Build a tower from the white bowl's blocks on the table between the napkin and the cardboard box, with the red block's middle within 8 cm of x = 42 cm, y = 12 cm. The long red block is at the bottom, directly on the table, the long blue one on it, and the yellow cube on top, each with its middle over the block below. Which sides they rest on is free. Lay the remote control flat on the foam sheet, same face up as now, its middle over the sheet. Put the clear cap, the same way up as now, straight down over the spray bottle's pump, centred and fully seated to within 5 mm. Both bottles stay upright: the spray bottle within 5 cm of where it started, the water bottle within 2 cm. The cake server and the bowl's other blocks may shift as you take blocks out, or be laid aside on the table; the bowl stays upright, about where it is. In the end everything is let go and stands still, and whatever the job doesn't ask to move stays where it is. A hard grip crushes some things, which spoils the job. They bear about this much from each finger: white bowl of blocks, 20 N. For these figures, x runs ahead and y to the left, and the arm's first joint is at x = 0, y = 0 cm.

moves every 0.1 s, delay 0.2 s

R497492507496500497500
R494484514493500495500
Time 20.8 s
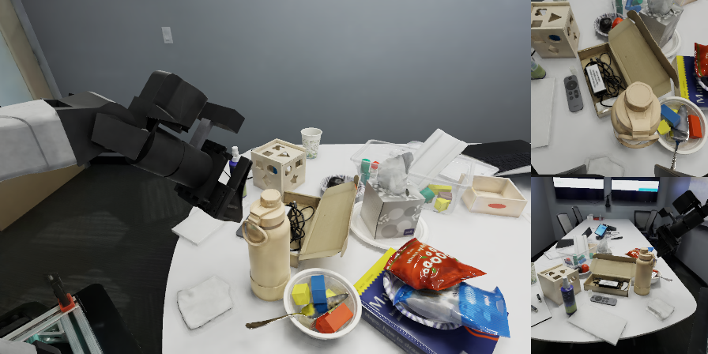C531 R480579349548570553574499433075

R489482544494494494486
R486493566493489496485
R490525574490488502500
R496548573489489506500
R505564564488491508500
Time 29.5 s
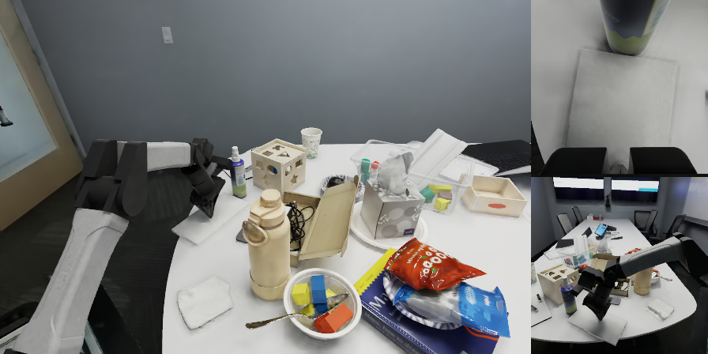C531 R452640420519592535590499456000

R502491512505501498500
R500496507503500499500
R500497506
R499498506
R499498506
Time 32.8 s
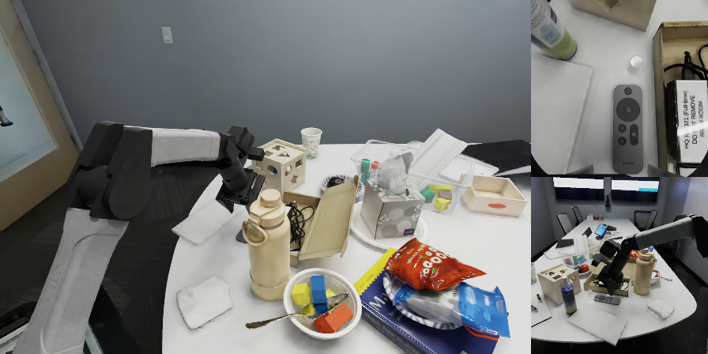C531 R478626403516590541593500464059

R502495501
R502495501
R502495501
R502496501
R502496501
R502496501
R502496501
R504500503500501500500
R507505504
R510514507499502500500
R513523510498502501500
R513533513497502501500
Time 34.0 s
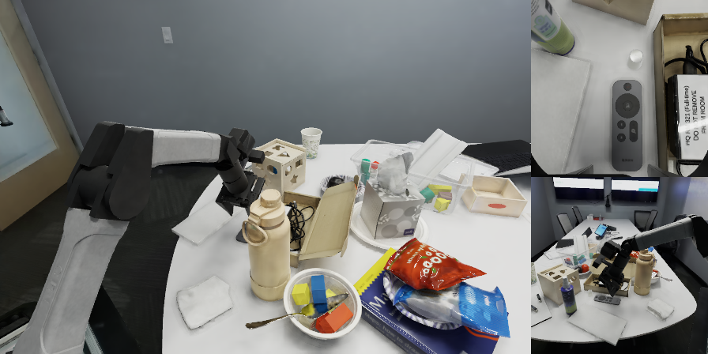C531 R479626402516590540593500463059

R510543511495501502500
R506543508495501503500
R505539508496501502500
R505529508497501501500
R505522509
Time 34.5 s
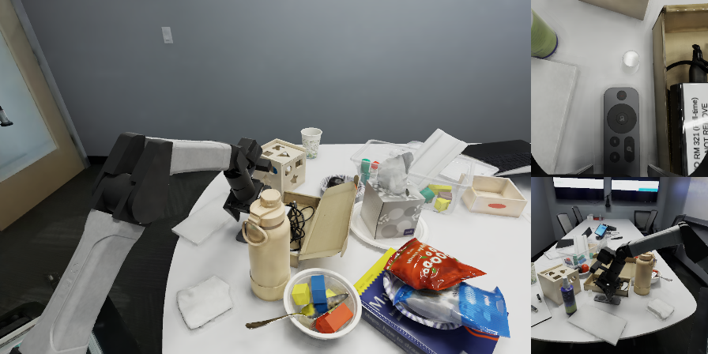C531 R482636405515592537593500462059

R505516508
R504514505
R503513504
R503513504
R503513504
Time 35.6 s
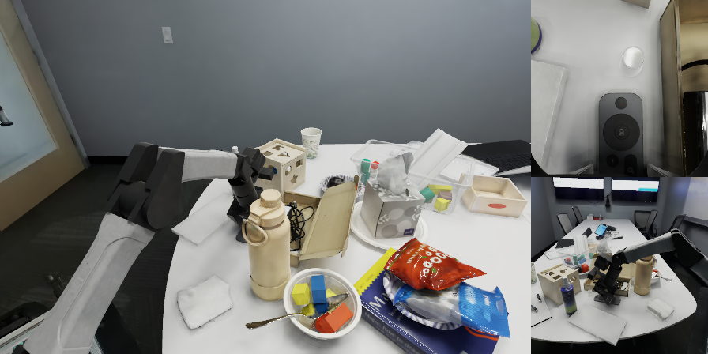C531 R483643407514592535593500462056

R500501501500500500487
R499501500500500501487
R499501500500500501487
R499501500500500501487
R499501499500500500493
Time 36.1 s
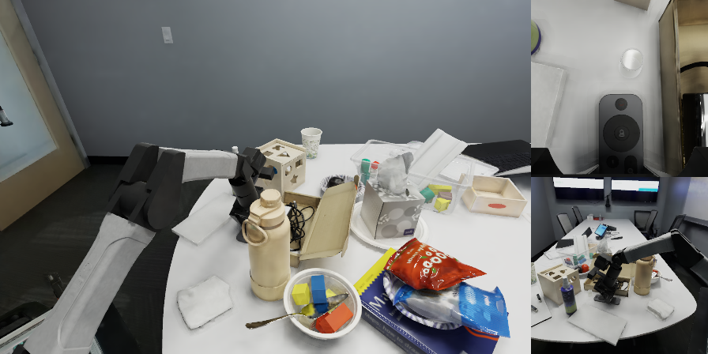C531 R483643408515592535593500462044

R500501499500500500493
R498488498501502499493
R497475498503504499490
R478469496502504500490
R459463495501504500490
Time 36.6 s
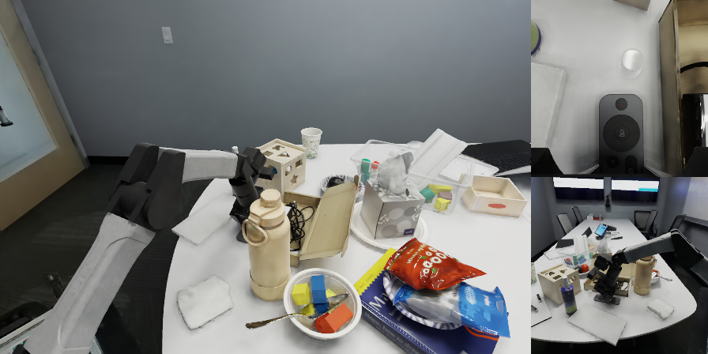C531 R483643408515592535592500462044

R446462504502502500490
R437461518504499498490
R437464531506499497490
R442468533507500497490
R452476529506500497490
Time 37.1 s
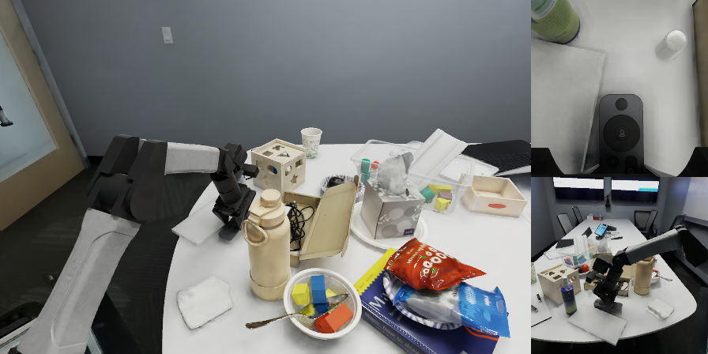C531 R465639410512593534593502462044

R461482528506499497490
R477494519503500497490
R489508509499501498490
R497512501498502498490
R500507498498502498490
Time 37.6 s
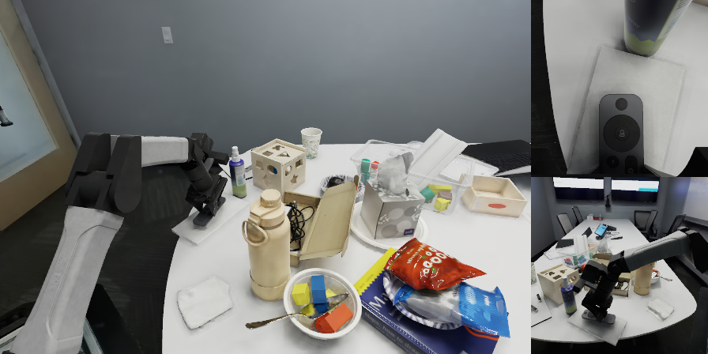C531 R449636419511591539594503466044

R501498499
R501493501
R501493501
R501493501
R500493501
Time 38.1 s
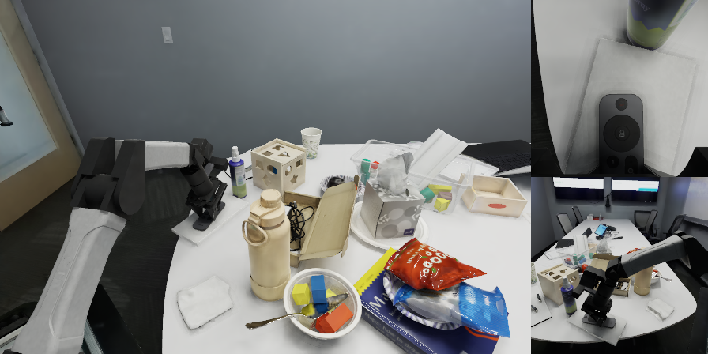C531 R449640418512592537594502465044

R500493501
R499493501
R498494501
R498494501
R498494501
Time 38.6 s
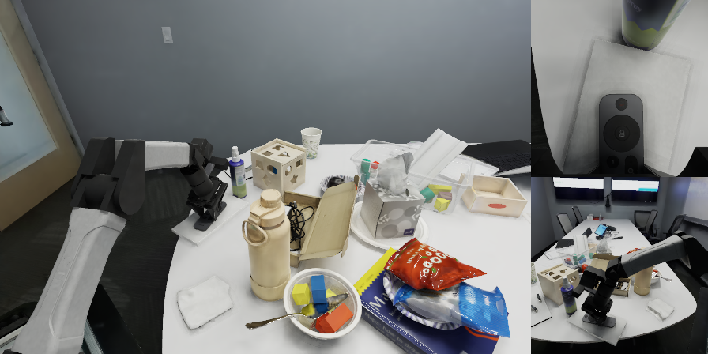C531 R450640418514592536593500464044

R498494501
R498494501
R499494501
R499494501
R500494501
R500495500
R500495500
R500496500
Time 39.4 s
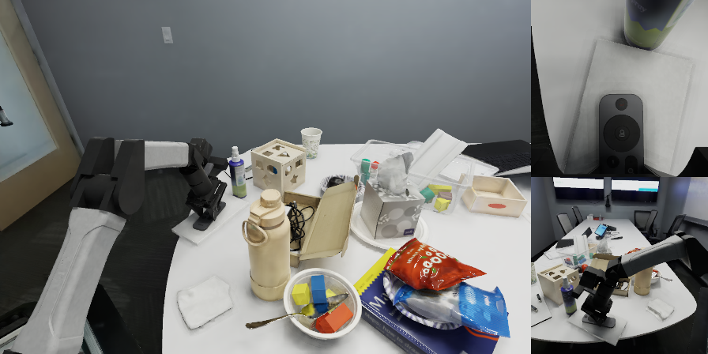C531 R449640418514592536593500464044

hold
R500503498
R500504498
R500504498
R500506498
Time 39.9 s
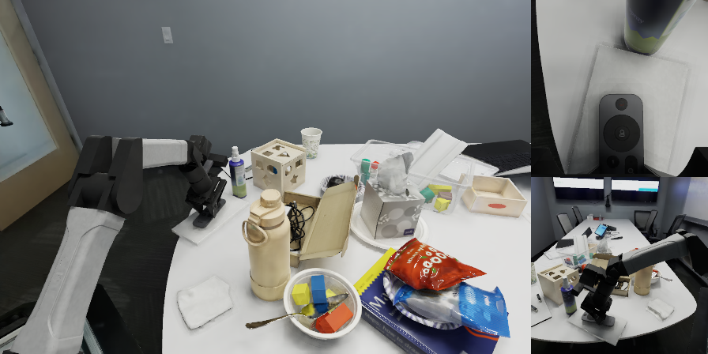C531 R449638419514592538593500464044

R500508498498500501490
R500511499
R500514499
R500514499
R500514499
R500514499498500501521
R500514499497500501521
R500514499498500501516
R500514499
R500514499
R500513499
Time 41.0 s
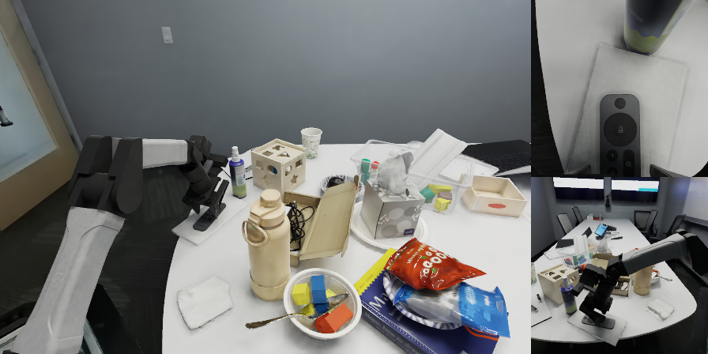C531 R449638419514592537593500464064

R500512500
R500499501
R501484503503500500500
R505465514512500498500
R509451523520499496500
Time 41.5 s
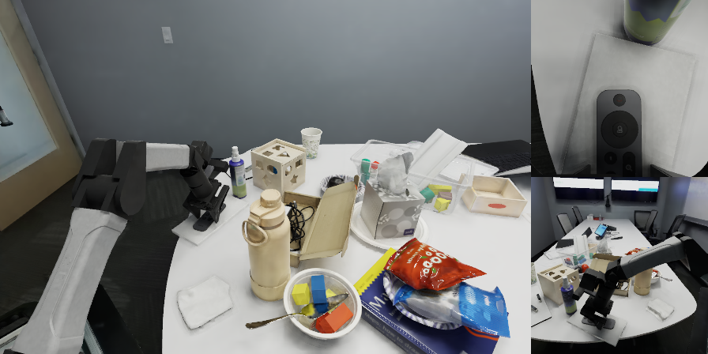C531 R449642418514593535593500464064

R514442523526499493500
R518434521530499492500
R523435517532499490493
R527441515532499489493
R529451512530498488492
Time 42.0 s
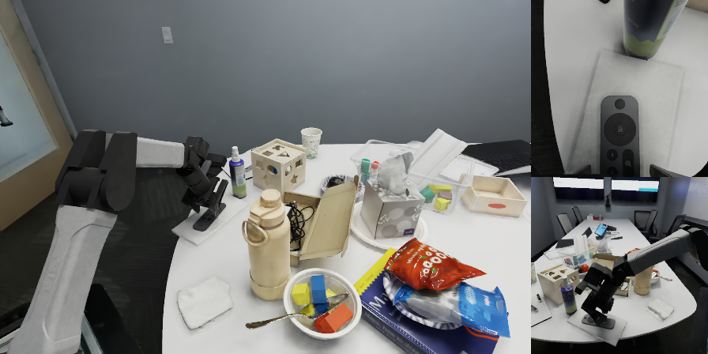C531 R450635419516587547593502464061

R527458510528498488494
R526462510528498487500
R524461509528498487500
R524459510528498487500
R525456510529497486500
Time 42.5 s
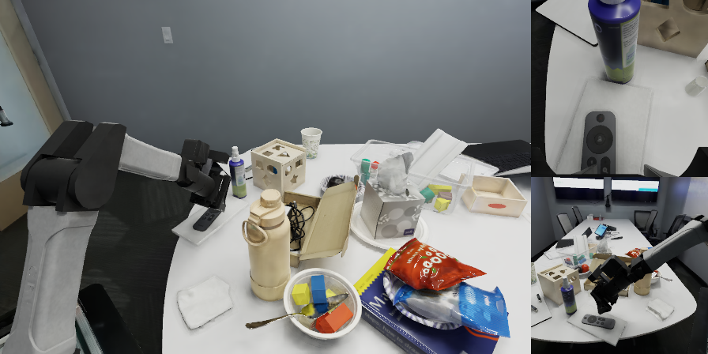C531 R458631417525570567593503463050

R525455510529497486500
R524455508528497486500
R523458506526498487500
R521462503524498487500
R519478504517498490500
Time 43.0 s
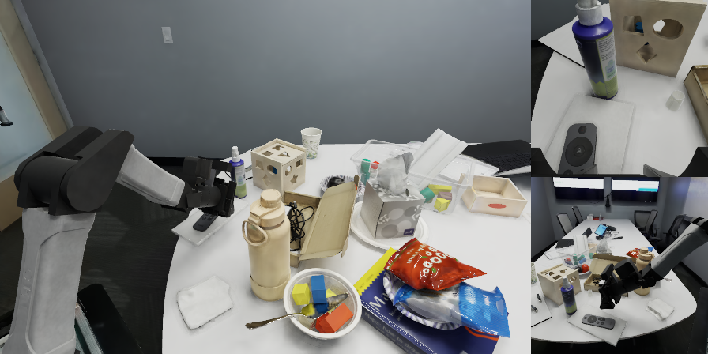C531 R465631417530553579593502463050

R517495505510498493500
R514504510506498495500
R510515512502498496500
R507508511501498497500
R506492511504498496500
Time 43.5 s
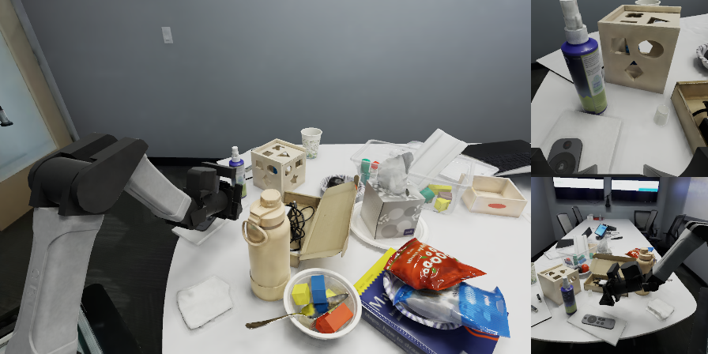C531 R471632417533541585593502463050

R506480509506498495500
R506479509506498495500
R505481508505498496500
R505481507505498496500
R505483506504498496500
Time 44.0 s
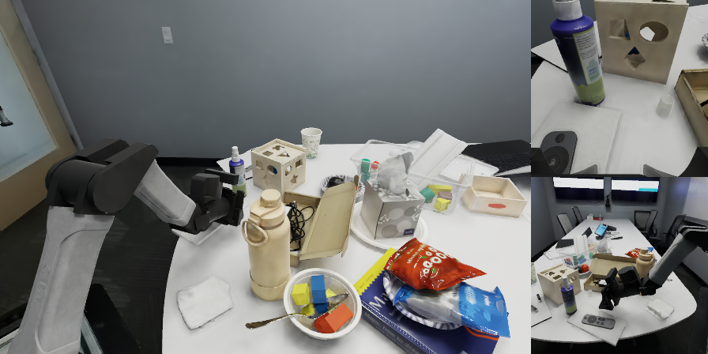C531 R471637418533543584593501463050

R504486504503499497500
R503488503503499498500
R502490502
R501492502
R500493501
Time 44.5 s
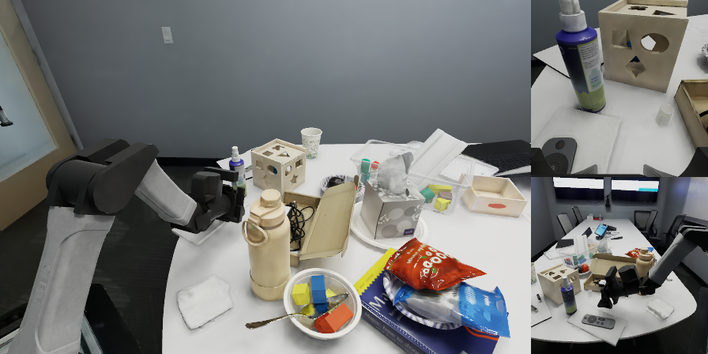C531 R472635420533539586594500465050

R500494501
R500494500
R500495500
R500496500
hold
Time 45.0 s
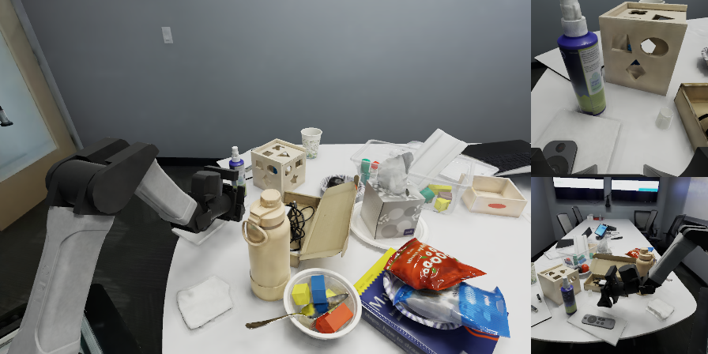C531 R473633420533538587594500465050

R499502499
R499503499
R500503499
R499503499
R499503499
R499503499
R500503499
R499503499
R512508496496510501500
R525513493493521502500
R536511498494527502493
R541514502494530503493
R538522503494528504492
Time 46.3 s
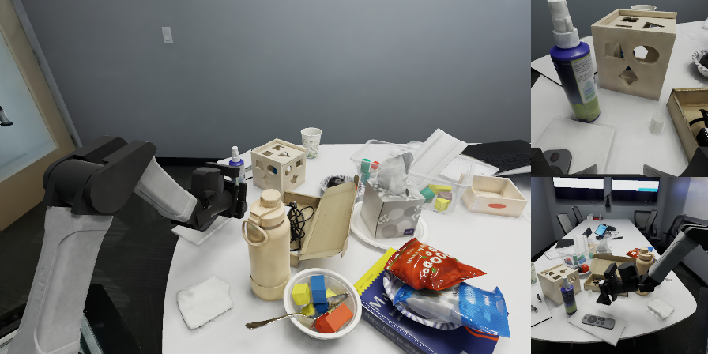C531 R478629422542536583590499455045

R532534500491525505495
R523539497490519505500
R516537497491514505500
R509535494492510504500
R505534492492507504500
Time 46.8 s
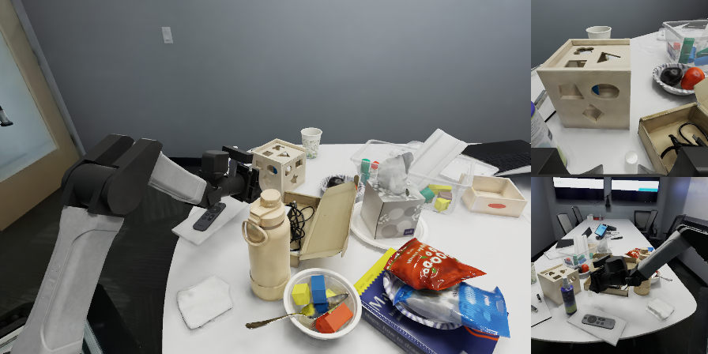C531 R489624429560532574578501437038

R502535490492506504500
R501536490492505504500
R501535491492504504500
R500535491492504504500
R499531491493503504500
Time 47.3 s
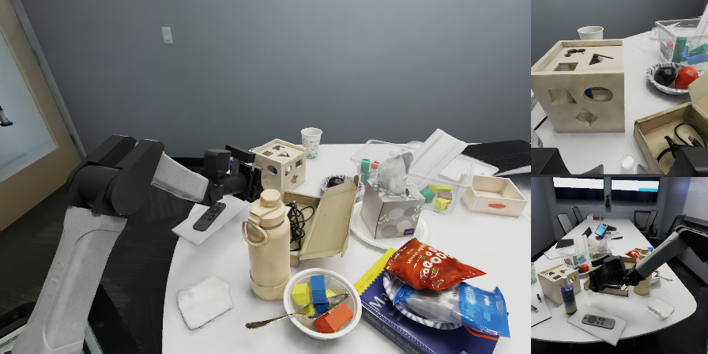C531 R491624429562533571575501434037

R499521493495502503500
R499507497
R500498500
R500495502
R500495502
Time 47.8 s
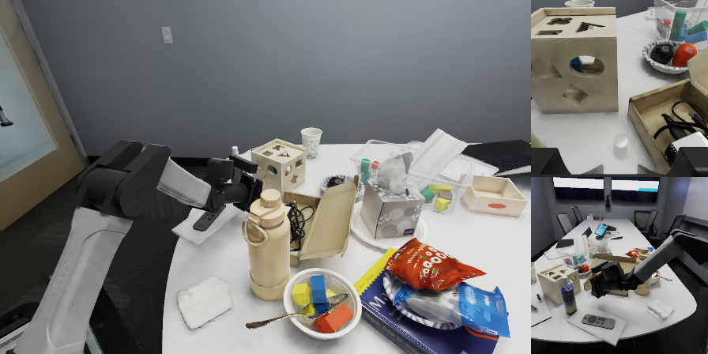C531 R491634427563541566573498431037

R500495502
R500495502
R500496502
R500496502
R500496502
R500496502
R500496502
R502498503
R503501504
R506505507
R509510509501501499500
R512516511
R513522509
R514522507500502500500
R514519506
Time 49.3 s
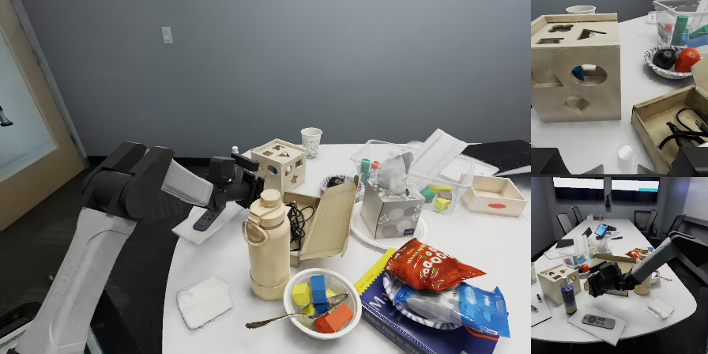C531 R492634430564538567573500431037

R513514506
R512511506501501499500
R509510504
R508512502
R506512501
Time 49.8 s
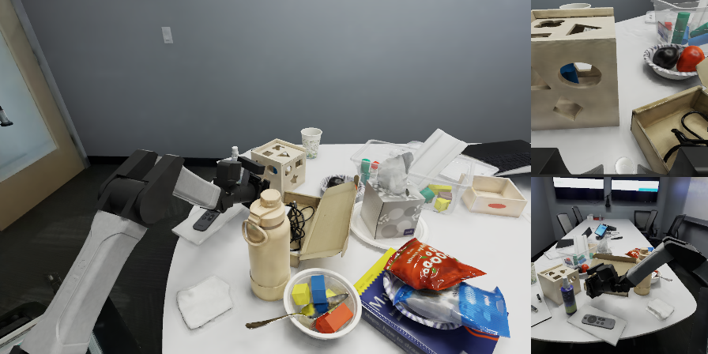C531 R496637434565537566571500430037

R505511500
R504510499
R504510499
R504510499
R503509498
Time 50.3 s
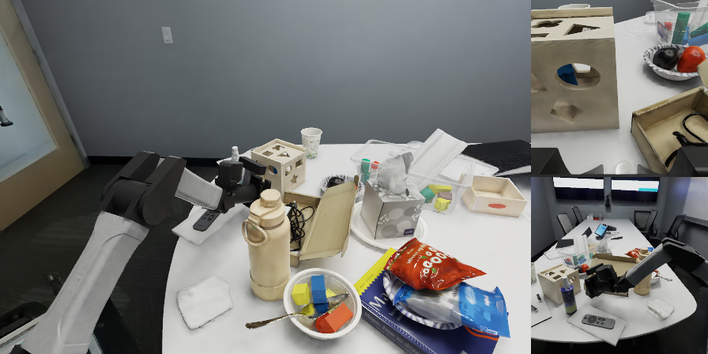C531 R497638435565536566571500430037

R502506498
hold
R499499501501500500495
R499499502501500500495
R499499501500500500490
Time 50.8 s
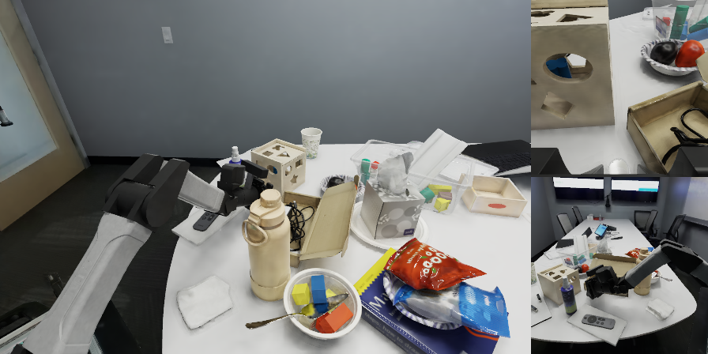C531 R498641434566538565571500429035

R499499501500500500490
R499499501500500500490
R499499501500500500490
R499499501500500500495
R499499501500500500490
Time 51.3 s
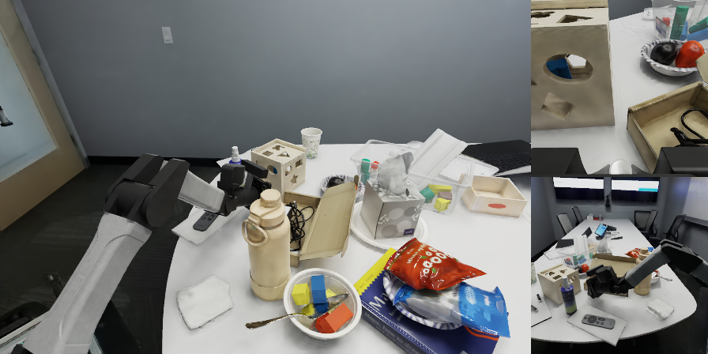C531 R498640434566537566571500429021

R499500500500500500495
R499501500500500500495
R498489499500499500495
R497478498501499499505
R486460498500495500500
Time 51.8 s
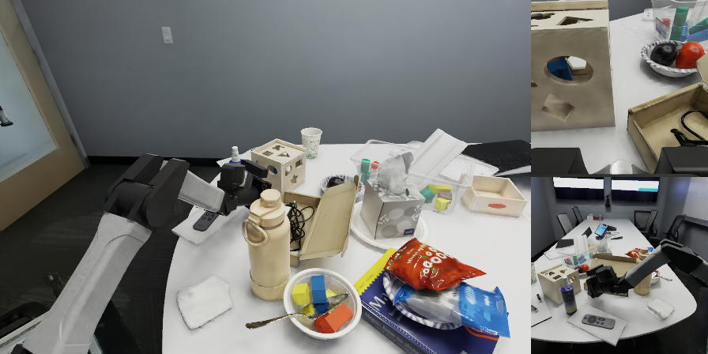C531 R499640434566537566571500429020

R474442499498490500500
R459424499496482501500
R446413503495475502500
R446409500494471503500
R452416493492470503500
R462427493493474502500
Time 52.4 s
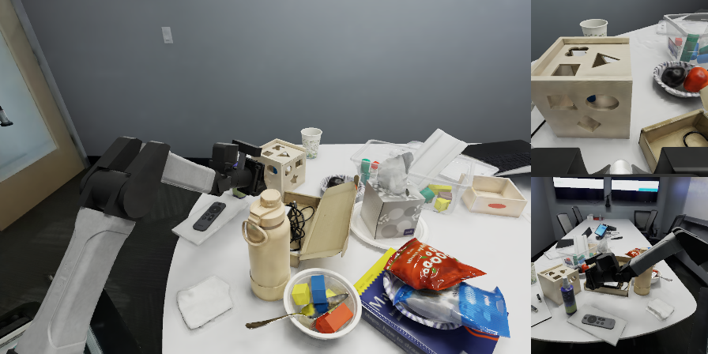C531 R491620435557537573579500439020

R468431498496478500500
R469446505499483499500
R469458509500486499500
R471474507499489499500
R471483507499491500500
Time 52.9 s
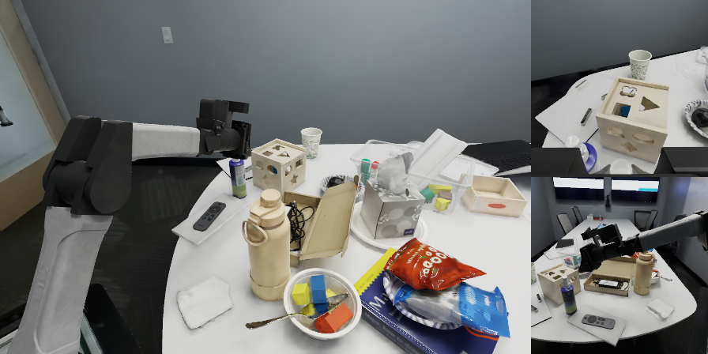C531 R481594439537536585592500460020

R474492505498492500500
R479497504497494500500
R482498505497494500500
R483500506497495500500
R485505504496495500500
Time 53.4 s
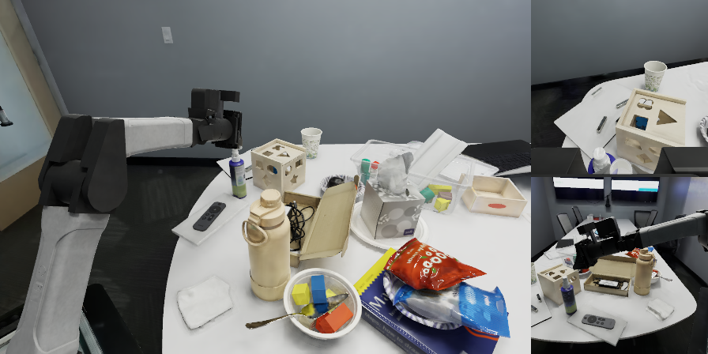C531 R475587443531533589594501467020

R486512501495496501500
R489515498494496501500
R490514497494497501500
R490513497494497501500
R491513497495497501500
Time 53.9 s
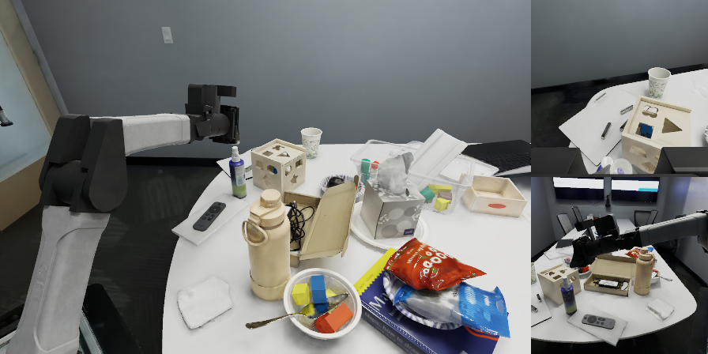C531 R473585445530531590595501468020

R491511498495497501500
R494508498497497500500
R496506499
R499503499
R500503499
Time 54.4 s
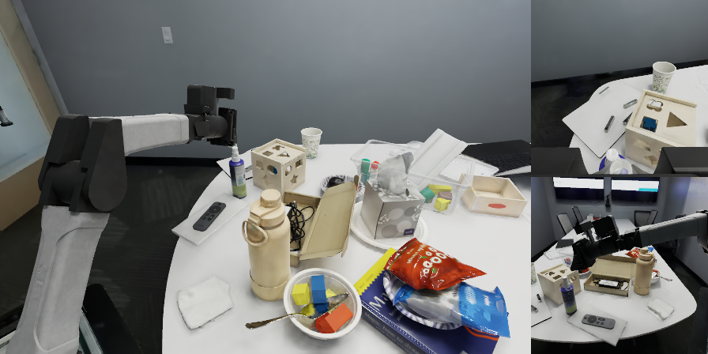C531 R471587444528535590596500470020

R500503499
R501503499
R500503499
R500503499
R501503499
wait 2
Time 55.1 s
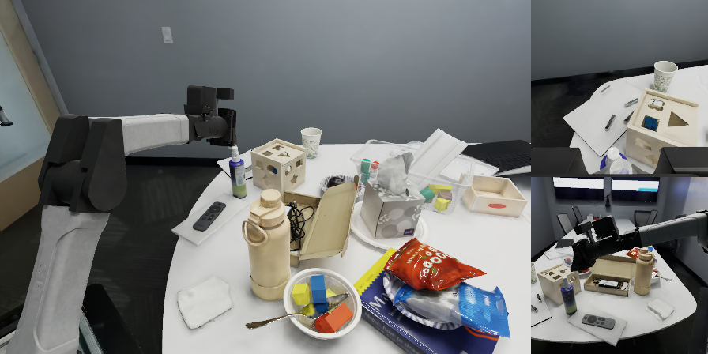C531 R471588444527535589596500471020

R501498500
R501498500
R501497501
R501496501
R501496501
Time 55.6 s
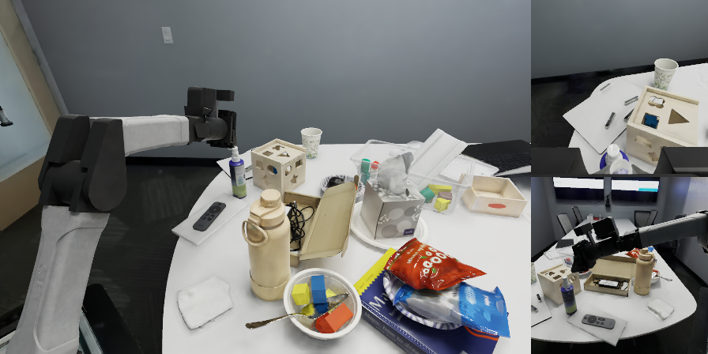C531 R471589444527536589596500471020

R501496501
R501496506
R501496512503500499500
R501495519504500499500
R500493525505499499500
R499490526506499498500
R497487523506499498500
R497488517505499499500
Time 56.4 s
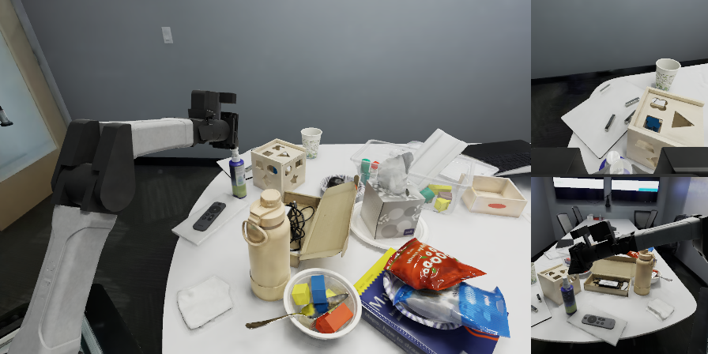C531 R472591449527535590596499472020

R498489513504500499500
R499494509
R499499507501500500500
R499502506
R499503506
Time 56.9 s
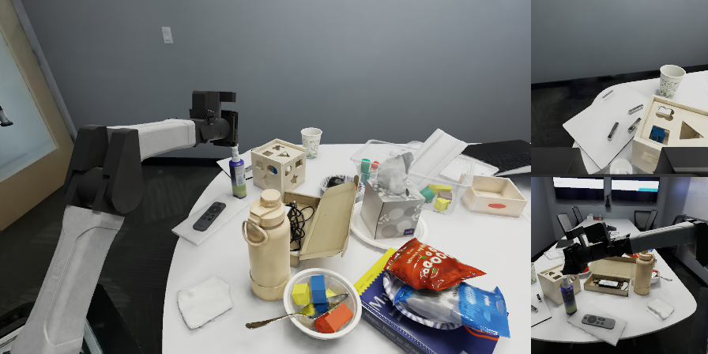C531 R471591453526533591596499472020

R499504505500500500500
R499505505
R499507505500500500500
R499511505499500501500
R499511505
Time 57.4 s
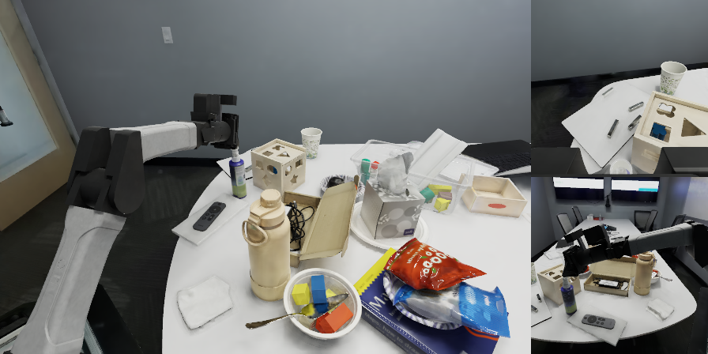C531 R471594453526534590596499472020

R499510504
R498510503
R498508502
R499508502
R499508502
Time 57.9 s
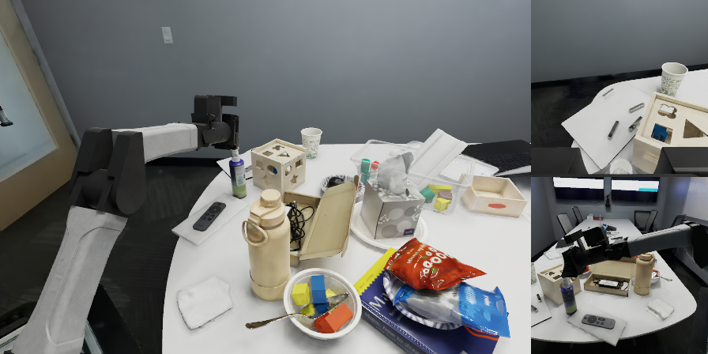C531 R471594454526533591596500473020

R499507501
R498501500
R499492500
R500488501
R500490500
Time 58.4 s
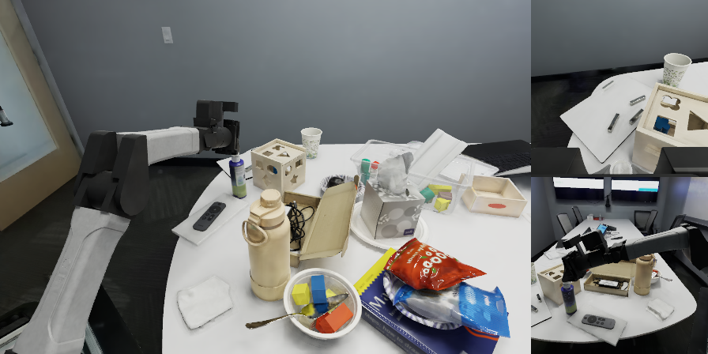C531 R471599454525536590596500473020

R500494499
R500495499
R500496499
R500496499
R499496499
R499496499
R500499499
R500503500
R500506500499500500500
R500510500
R500510500
R499511500
R500511500498500500530
R500511500498500500530
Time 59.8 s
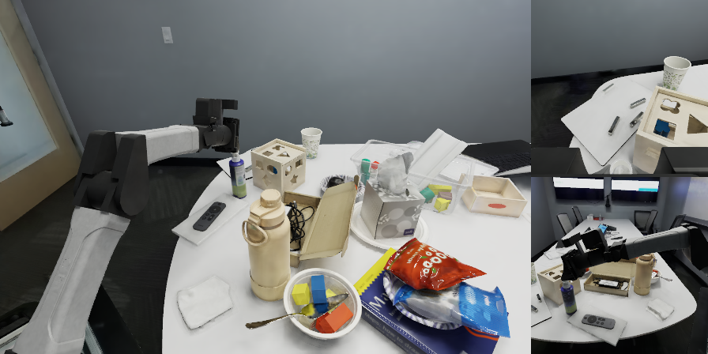C531 R471598455525536590596500473020

R500511500498500500520
R500511500
R500511500
R500511500
R499509495
R498507489497500501500
R495505480495501502500
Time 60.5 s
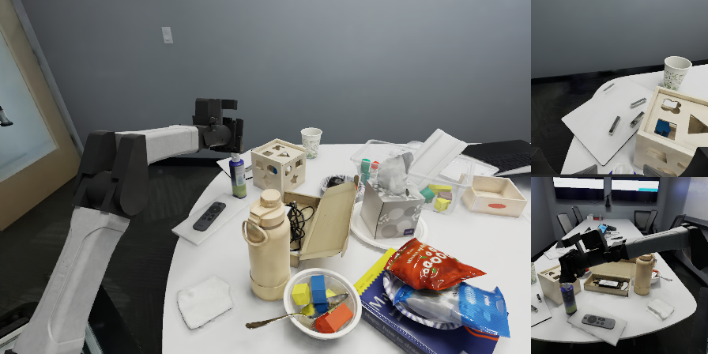C531 R470598455525536590596500473050

R494490475497501501500
R499469457497507504500
R505454441496513507500
R521443432497521509518
R536439429497527509518
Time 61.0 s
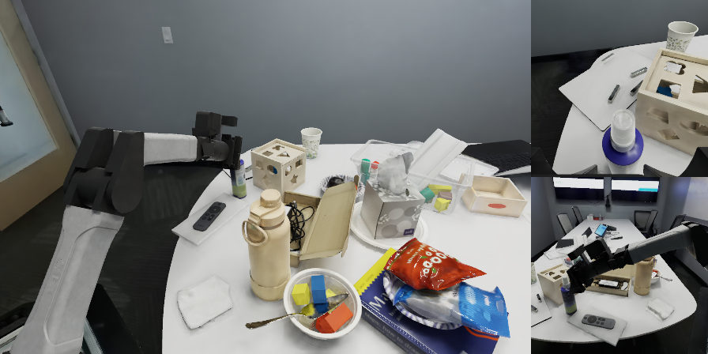C531 R467609442525551582596501471050

R552446426497532510508
R558458422494535511500
R557469419492536513500
R551472421492536513500
R549464424495536512500
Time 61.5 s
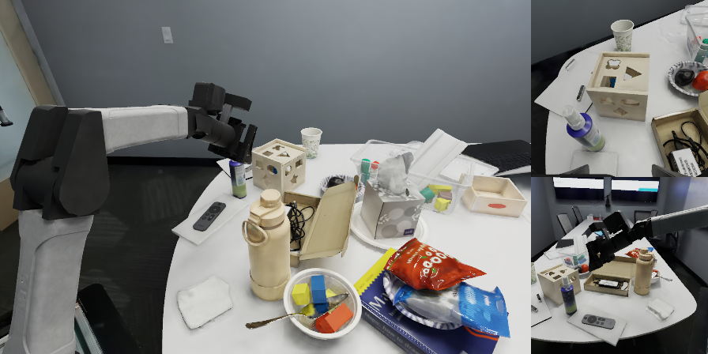C531 R481591421542557571582509444069

R548453425498537510500
R550448425501539509500
R550449424502540508500
R549460424504543508500
R547475424504545509500
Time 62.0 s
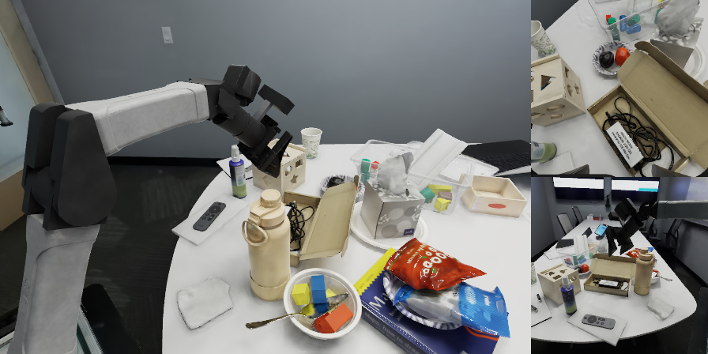C531 R504581394559570541544515411069

R543499425506548511500
R541516427507551512500
R532534427507551514500
R526544429508550514500
R518554430507548515500
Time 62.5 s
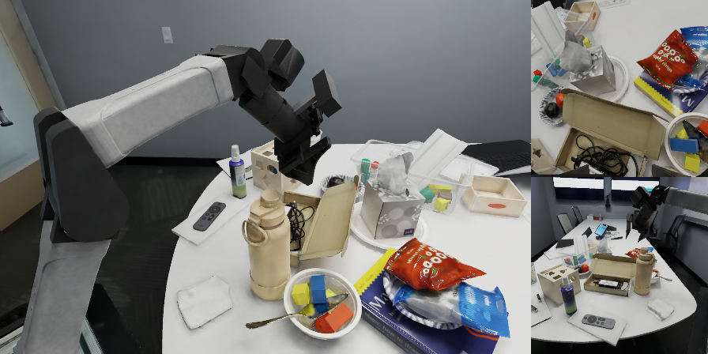C531 R521574371567573514493526404069

R512556431506546515500
R511550436505540513500
R511550441503535512500
R509552455499525511500
R506555467496517512500
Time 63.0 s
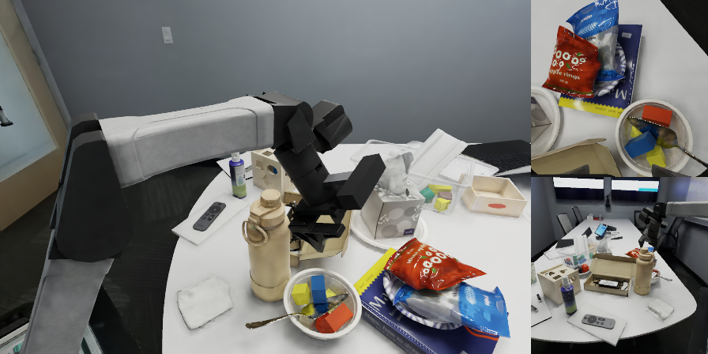C531 R528595345550585484439522424069

R502549481496510511500
R500538488496506509500
R499521491498504505500
R500509493499503502500
R501502493499503501500
